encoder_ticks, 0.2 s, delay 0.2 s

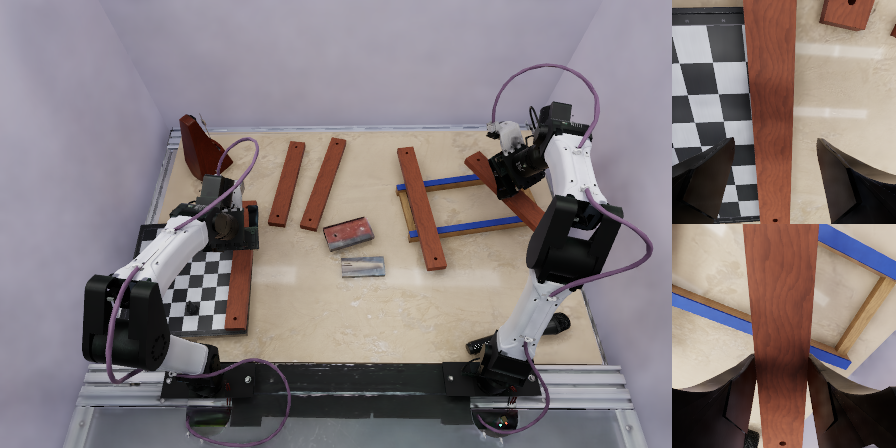R joints -16 113 100 -59 -17 -45, 418 -394 137, 35 21 -91, 52 -85 1, 46. L joints -9 83 54 -36 -3 -10, 299 262 92, 42 -1 -91, 2 -100 2, 77. Camera -159 -1 963, 51 2 -86, 0 -100 -3
1867,3333,3187,1373,1852,1537,46,1946,2989,2658,1640,2012,1940,77

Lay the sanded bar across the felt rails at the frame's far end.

1808,3495,3352,1433,1912,1729,1,1946,2989,2658,1640,2012,1940,76
